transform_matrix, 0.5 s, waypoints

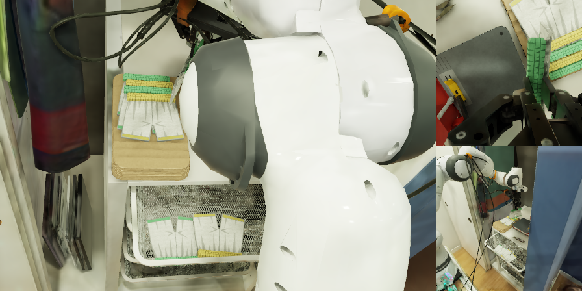R 687 16 191, -2 -2 -100, 40 92 -3, 17. Camera -10 184 885, 55 -22 -81, -9 -98 20
matrix: -0.916 0.401 -0.021 0.687 0.401 0.916 -0.021 0.016 0.010 -0.028 -1.000 0.191; gripper: 0.017

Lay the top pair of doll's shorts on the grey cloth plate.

matrix: -0.234 0.972 0.000 0.738 0.972 0.234 0.003 -0.047 0.003 0.000 -1.000 0.183; gripper: 0.000
